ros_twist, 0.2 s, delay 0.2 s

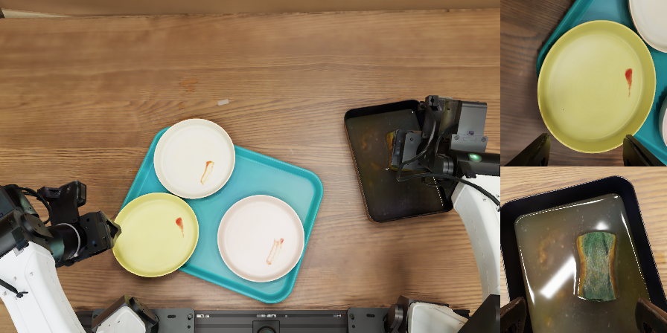R 341 -285 140, 51 0 -86, -7 -100 -5, 72. L 164 307 151, 28 -24 -93, 28 -91 32, 47. Camera 35 24 915, 32 2 -95, 0 -100 -2

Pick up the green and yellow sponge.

right_twist: {linear: {x: -0.001, y: 0.000, z: -0.030}, angular: {x: -0.01, y: -0.06, z: 0.01}}
right_gripper: {position: 0.072}
left_twist: {linear: {x: 0.006, y: 0.004, z: -0.105}, angular: {x: -0.06, y: 0.29, z: 0.04}}
left_gripper: {position: 0.039}
